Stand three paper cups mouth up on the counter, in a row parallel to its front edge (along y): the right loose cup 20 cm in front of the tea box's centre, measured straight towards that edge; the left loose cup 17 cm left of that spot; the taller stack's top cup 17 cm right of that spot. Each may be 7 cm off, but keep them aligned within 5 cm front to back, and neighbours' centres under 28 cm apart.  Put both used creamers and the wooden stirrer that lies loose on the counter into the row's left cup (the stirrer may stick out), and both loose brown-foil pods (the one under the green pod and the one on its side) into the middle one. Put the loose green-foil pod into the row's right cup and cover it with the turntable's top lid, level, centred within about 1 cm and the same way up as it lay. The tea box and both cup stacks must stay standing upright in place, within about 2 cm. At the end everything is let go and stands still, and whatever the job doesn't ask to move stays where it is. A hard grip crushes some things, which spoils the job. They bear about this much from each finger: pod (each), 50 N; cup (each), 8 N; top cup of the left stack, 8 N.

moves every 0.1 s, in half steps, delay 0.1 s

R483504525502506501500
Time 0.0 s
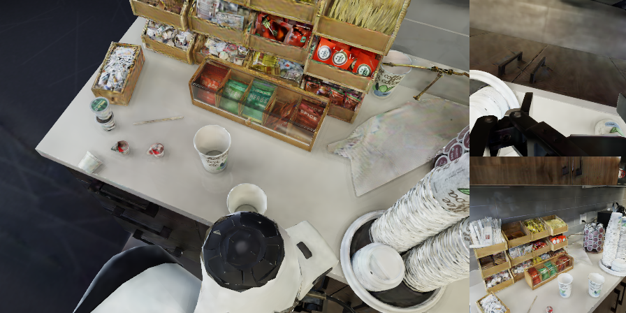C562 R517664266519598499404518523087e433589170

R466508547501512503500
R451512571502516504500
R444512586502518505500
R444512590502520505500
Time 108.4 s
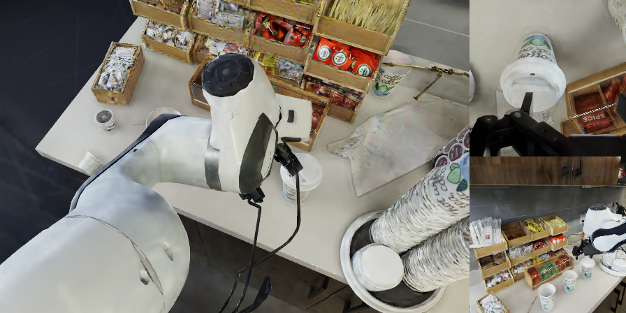C562 R518672341528594518442501582087e458572225

R410506550494500510500
R409508552495500513500
R408510553495498513500
R410510553495498513500
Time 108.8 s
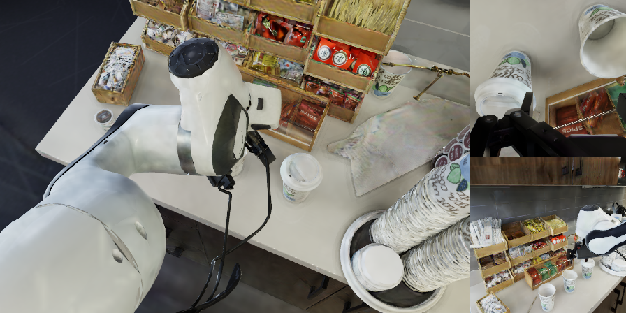C562 R505673346525595517441501581087e457573226

R409510554493500512500
R408510553493500512500
R407510555493500512500
R408510553493500512500
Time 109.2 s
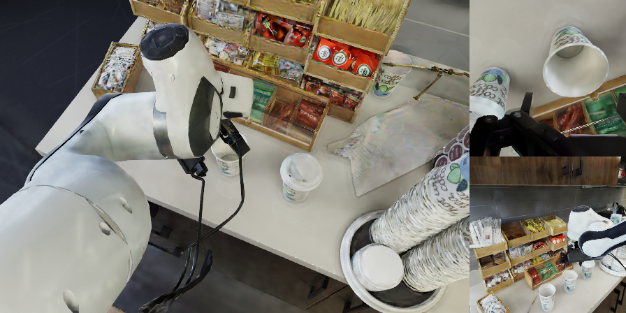C562 R494673350522596515441501581087e458573229

R409510554493498512500
R409510554493498512476
R411510555494498510476
R409510554494500510480
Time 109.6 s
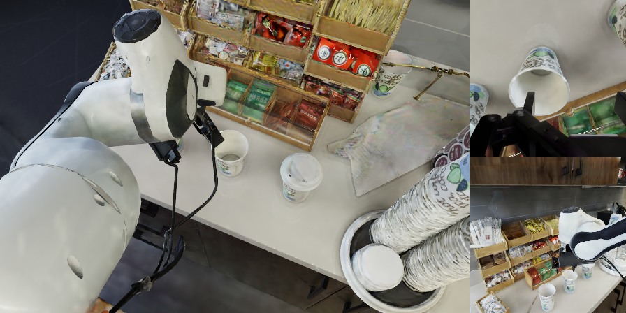C562 R479674356517598512440500580073e460574234

R411510555492500509490
R412510554492500509500
R411510555492498509500
R411510555492498509500
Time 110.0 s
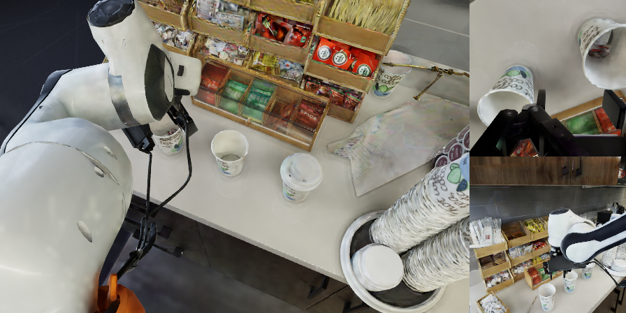C562 R466675361513599510439500580063e461576239

R411510555492498509500
R410512557492498509500
R410512557492500509500
R408512556493500508500
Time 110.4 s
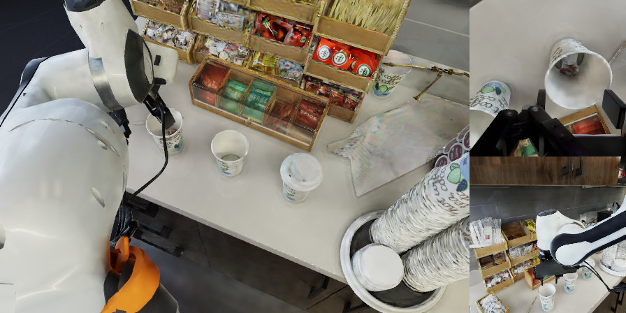C562 R454676366510599508439500579063e463578245

R408512556493500508500
R408512556492498509500
R408512556491498508500
R408514556491500508500
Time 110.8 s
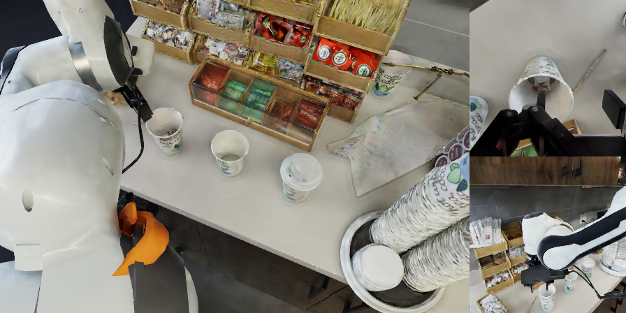C562 R440677372506600506438499578063e463582254

R407514558492500509500
R434514548494500506500
R440514544494500506500
R447512541494500506500
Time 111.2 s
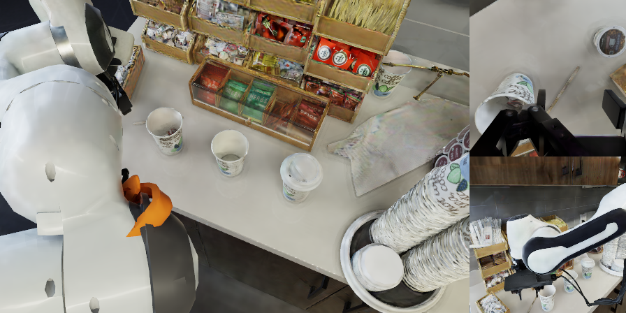C562 R429677376503600504437499578063e463587261

R446510538495500504500
R458510534
R462510531495500502500
R468510528
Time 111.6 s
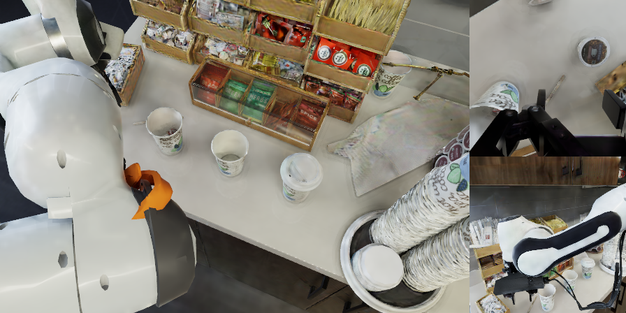C562 R422678379501600502436499577063e462590266

R470510529
R472512525496502502500
R475512525
R476512523
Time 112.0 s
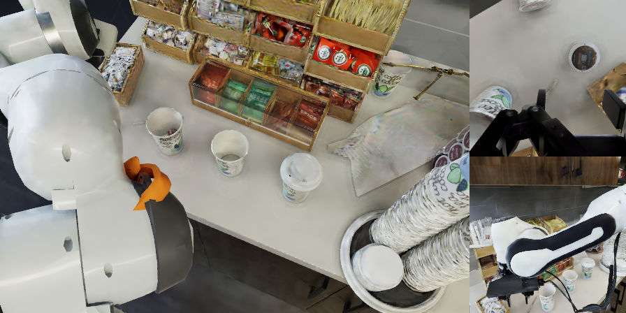C562 R419678381500600501436499577063e461592268

R477510524
R478510522
R482510520
R488510516
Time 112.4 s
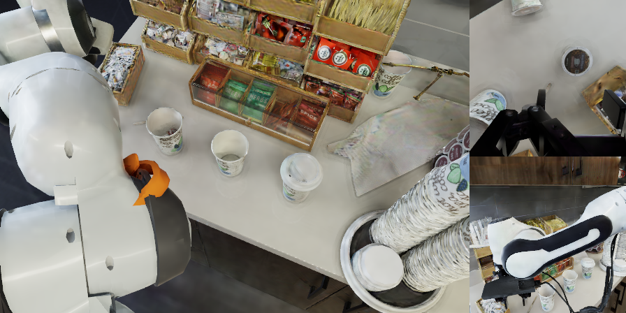C562 R416678382499600501437499577063e460594270

R492510514
R495510513
R497510514
R495510513
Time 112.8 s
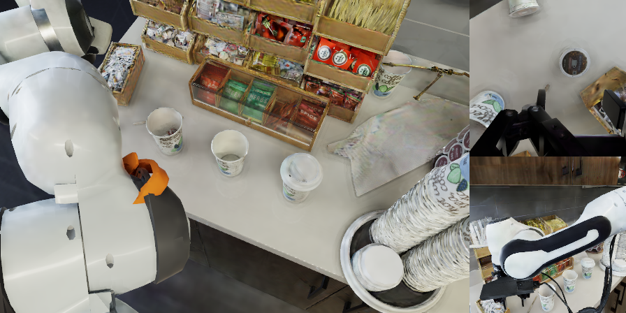C562 R416678382499600501437499577063e460595270

R496510511
R495508509
R497504505
hold
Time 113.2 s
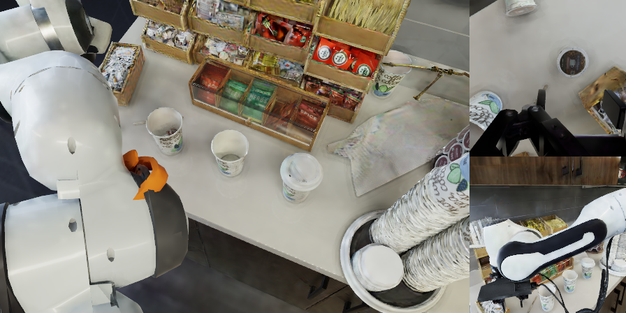C562 R415680384500600500437500578063e459596272

hold
R501496498
R502496497
R502498497
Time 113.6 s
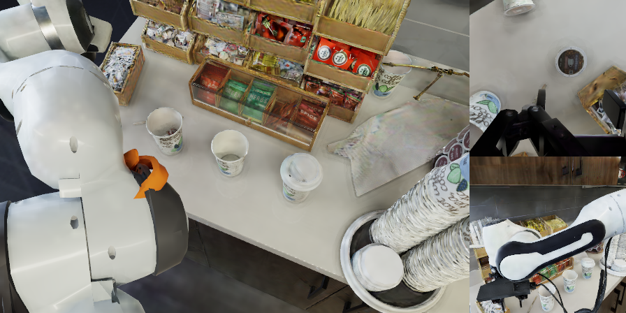C562 R415680384499600500437500578063e459597273

R502498497
R502498497
R502498497
R502498497
R502498497
R490526497
R481554496
R474582497
R470602504
R473608508
R478606510
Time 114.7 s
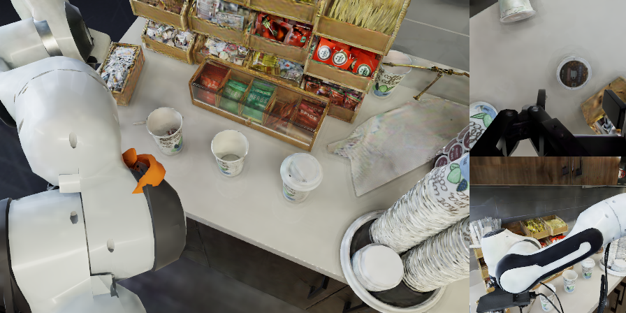C562 R412689383501600498437502577063e458599275

R485592510
R490582510
R492562509
R492546509
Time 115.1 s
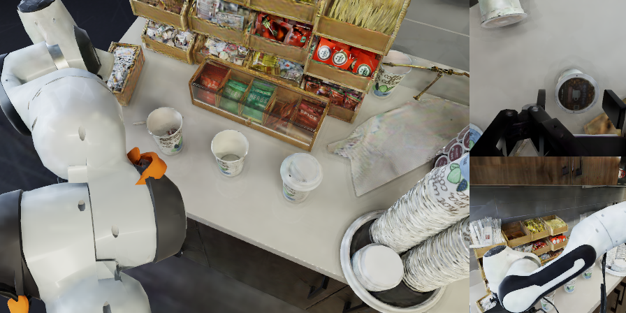C562 R411703383501600498437502577063e457603278

R493530508504500505460
R493518508504500505460
R494512506503500502460
R493510505503500502460
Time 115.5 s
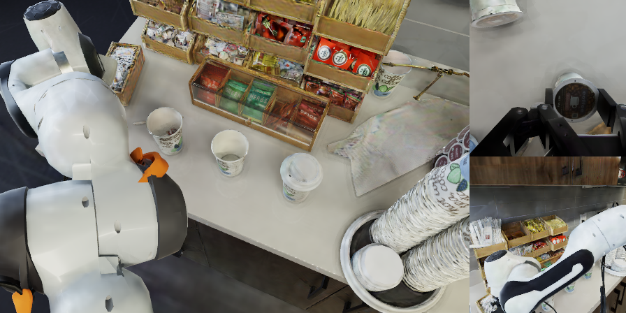C562 R411705383500600498437502577047e457604279

R493510505503500502460
R493510505503500502460
R495462504503500502460
R500414500
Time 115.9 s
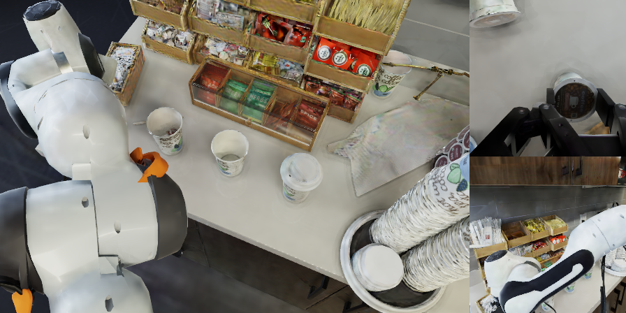C562 R410705384500600499437501577047e457603278

R515370494
R527336485
R551332467496496502490
R571342455494494503490
